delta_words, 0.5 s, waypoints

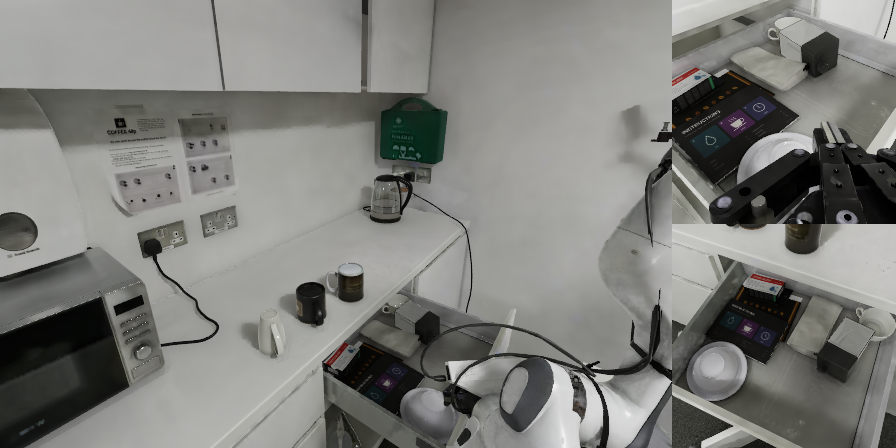R 269 608 566, -2 43 90, 100 -3 4, 0. Camera 612, -1 36 93, 100 2 0

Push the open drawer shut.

R right 85 down 82 near 24 tipnear 7 cw 2 tipleft 2 open 1
